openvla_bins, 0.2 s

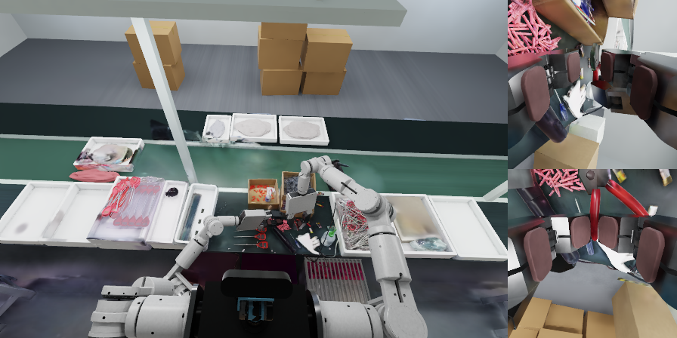R 251 339 1366, 3 77 63, 97 -17 17, 15. L 175 295 1384, 89 7 45, 39 -63 -67, 37. Camera 1358, 2 -62 -78

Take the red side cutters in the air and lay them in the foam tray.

128 127 126 128 128 128 39 141 128 134 127 128 128 92
